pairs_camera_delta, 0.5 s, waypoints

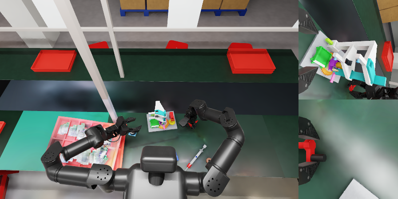R 339 215 1373, 17 58 80, -67 -53 53, 47. L -87 177 1245, 68 -17 72, 62 66 -43, 69. Camera 1319, -2 -53 -85

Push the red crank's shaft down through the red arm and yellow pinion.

R: position x=+1 y=-17 z=-23 rotation rx=+0.3 ry=+0.1 rz=+0.2 grip=-43 | L: position x=+0 y=+0 z=+0 grip=+1
